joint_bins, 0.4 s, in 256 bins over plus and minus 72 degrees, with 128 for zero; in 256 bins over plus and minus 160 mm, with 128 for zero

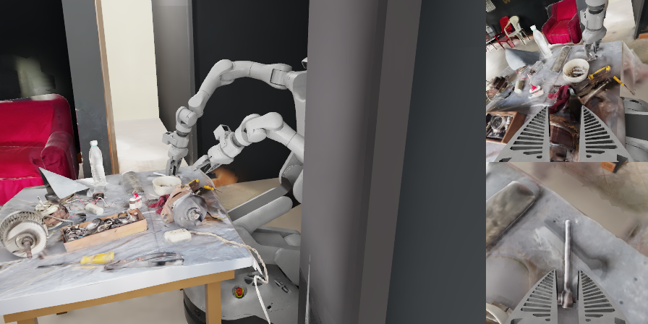R joints 18 -46 -130 -97 172 16 -61, 324 -324 6, 21 -27 -94, -78 -63 0, 39. L joints 73 54 3 -134 -13 53 -58, 267 108 182, 47 -61 -64, -88 -35 -31, 56. Base. Camera 604 1684 800, -29 -89 -34, -95 31 0

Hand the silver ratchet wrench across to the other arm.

126 128 130 129 127 128 128 0 128 128 128 128 128 128 128 119 128 128 128
